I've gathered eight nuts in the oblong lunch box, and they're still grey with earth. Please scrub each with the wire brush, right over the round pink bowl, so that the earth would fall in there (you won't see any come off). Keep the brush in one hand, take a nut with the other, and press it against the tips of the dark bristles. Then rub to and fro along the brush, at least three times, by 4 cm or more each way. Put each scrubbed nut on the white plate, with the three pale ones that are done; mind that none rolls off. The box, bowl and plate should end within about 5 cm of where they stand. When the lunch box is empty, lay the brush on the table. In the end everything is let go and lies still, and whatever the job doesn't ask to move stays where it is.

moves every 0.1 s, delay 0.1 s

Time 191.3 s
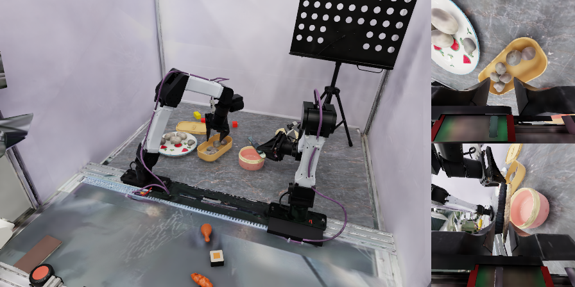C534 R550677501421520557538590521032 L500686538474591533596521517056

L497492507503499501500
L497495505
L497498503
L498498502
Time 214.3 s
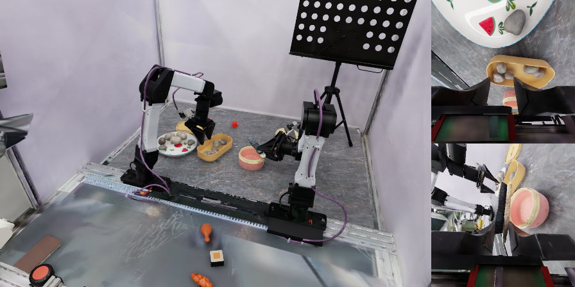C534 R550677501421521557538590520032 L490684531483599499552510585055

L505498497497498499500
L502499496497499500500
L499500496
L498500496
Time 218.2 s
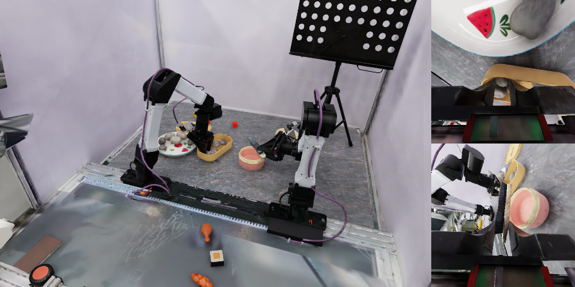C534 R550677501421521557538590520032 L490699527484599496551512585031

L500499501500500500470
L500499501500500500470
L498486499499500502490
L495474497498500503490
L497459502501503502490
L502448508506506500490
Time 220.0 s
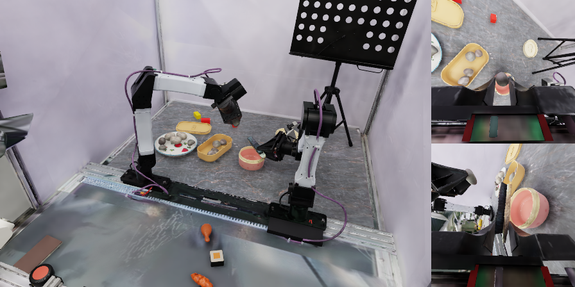C534 R550677501421521557538590520032 L530651528531555578591459492031

L554500489532529500490
L539525486522524506490
L525518493514515503490
L519503498509510499490
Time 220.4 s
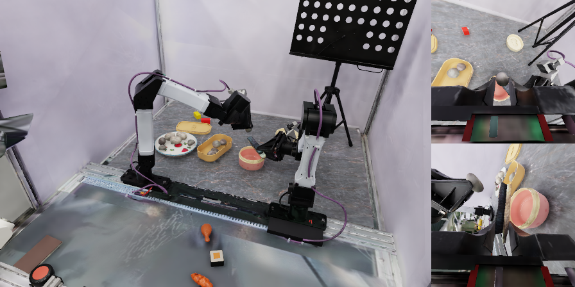C534 R550677501421521557538590520032 L539662523546543578589475461031

L518485501506506493490
L517477502505504490490
L515480502504503491490
L513482502503503491490
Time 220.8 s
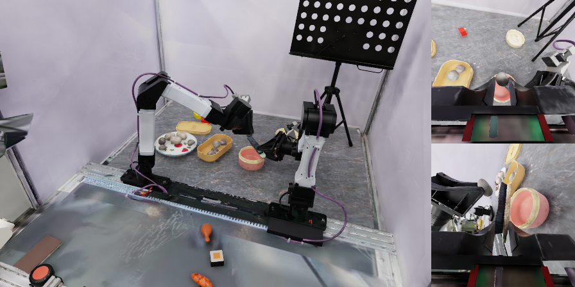C534 R550677501421521557538590520032 L541662523548541578588477457031

L511484501502502492490
L509487501501501493490
L506490501501501495490
L504493501500500496490
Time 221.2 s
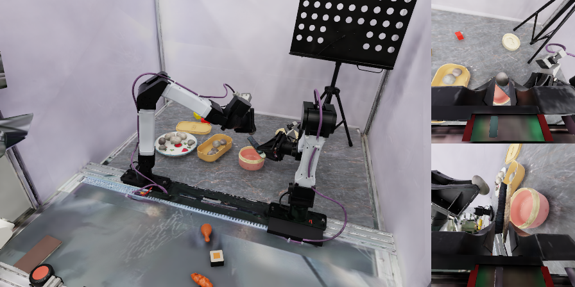C534 R550677501421521557538590520032 L544659523552537577585474455031

L502495500
L500497500
hold
hold
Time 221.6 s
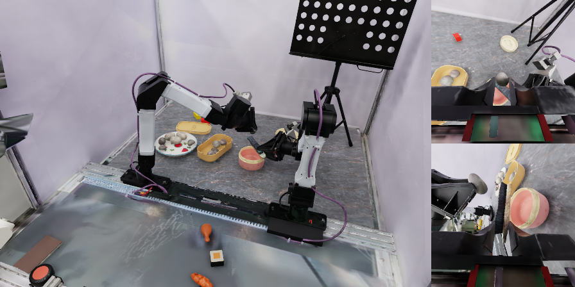C534 R550677501421521557538590520032 L544659523553536577585473455031

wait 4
L497502491500502499490
L495506482500504498490
L496513475500505497490
L502515470500507496490
L507514478500505497490
L507513487500503499490
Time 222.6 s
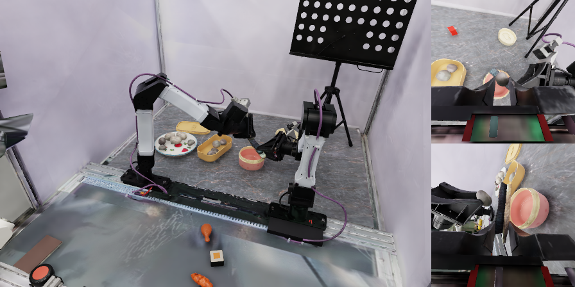C534 R550677501421521557538590520032 L542664514558536573582473449031

L506509495
L504510498
L503511498
L502512498
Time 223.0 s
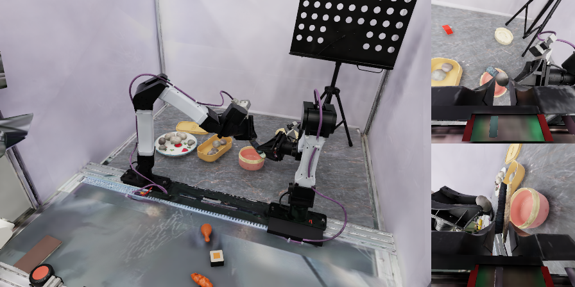C534 R550677501421521557538590520032 L543663514559535573581471448031

L502512498
L502512498
L501512498
L500509499
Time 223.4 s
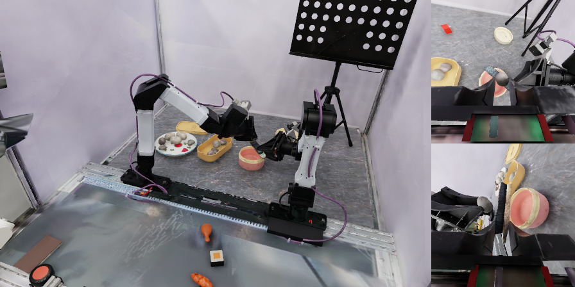C534 R550677501421521557538590520032 L544665513559535573581472448031

L499505500
hold
hold
hold
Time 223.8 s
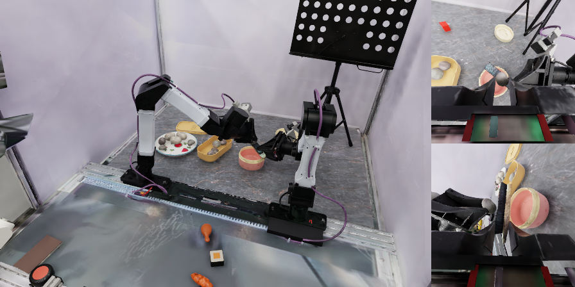C534 R550677501421521557538590520032 L544666513559536572581472448031

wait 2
R500494502504500500490
R500489503507499500490
R499491501505498500490 L496500510500497500490
R498496497502497501490 L493500520500495500490
R497498495500497501490 L486500537500490500490
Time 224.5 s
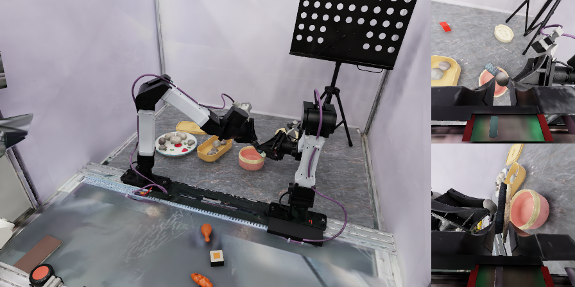C534 R550676502421520558538590522032 L544666513559536573581472448031

R497498494500496502490 L479500553500486500490
R498497496501497501490 L483501542500489501490
R499496499 L490501520501495501490
R500496501502499500490 L506502478501506501490
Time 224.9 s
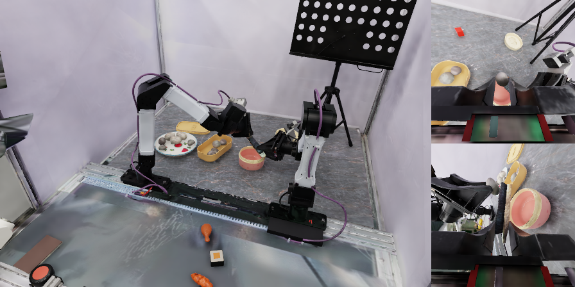C534 R549676501420519556537590522032 L539666526550535579586471458031

R501496503502501500490 L517501450500513501490
R502495504503501499490 L520501443500516501490
R502494505504502499490 L517501447499515502490
R501495503503500499490 L503502490499504502490
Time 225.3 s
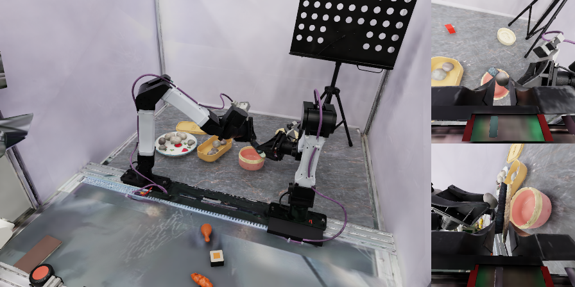C534 R549676501420519556537590521032 L545666510560534572580472447031

R500496500502499500490 L491501528499494501490
R499498498 L481501555499487502490
R498498496501497501490 L475501566500484502490
R499497497501498501490 L483502542500490502490
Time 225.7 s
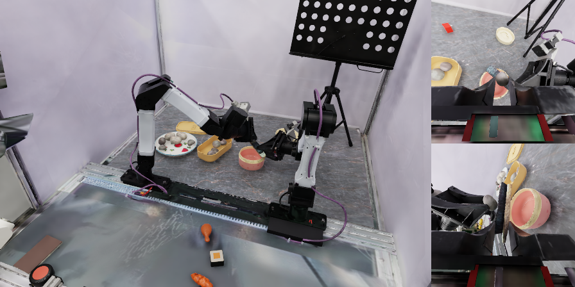C534 R549676501420519556537590522032 L541666523552534578585470456031

R500496500502499500490 L493502514500497502490
R501496502 L508502474500507502490
R501496504503501499490 L518502448500514502490
R502495505503502499490 L519502443500516502490
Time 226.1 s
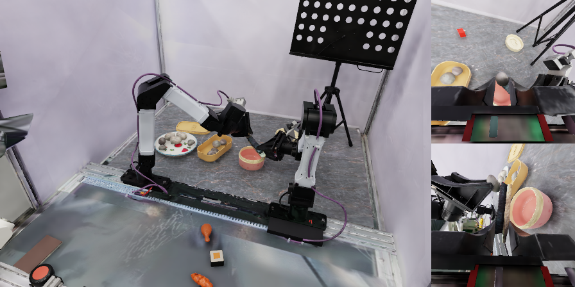C534 R549676501419519556536591521032 L541666521553534578584471455031

R502494506504502499490 L516503450499514503490
R501496503503501499490 L501503494499503503490
R500497500502499500490 L490503530499494502490
R499498498 L481503553499488502490
